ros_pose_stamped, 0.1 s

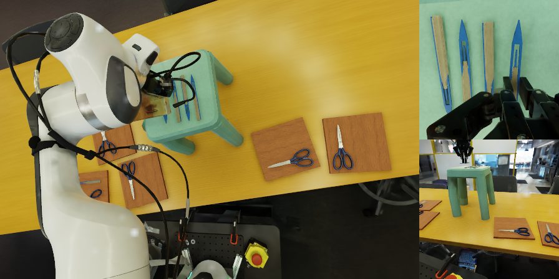R 640 86 364, -1 0 -100, -17 99 0, 11. Camera 452 -196 965, 11 22 -97, 3 -98 -22
pose: {position: {x: 0.6400, y: 0.0861, z: 0.3644}, orientation: {x: 0.084, y: -0.996, z: 0.002, w: 0.003}}
gripper: {position: 0.0112}

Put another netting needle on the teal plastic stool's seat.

pose: {position: {x: 0.6375, y: 0.0848, z: 0.3458}, orientation: {x: 0.102, y: -0.995, z: 0.001, w: 0.000}}
gripper: {position: 0.0001}
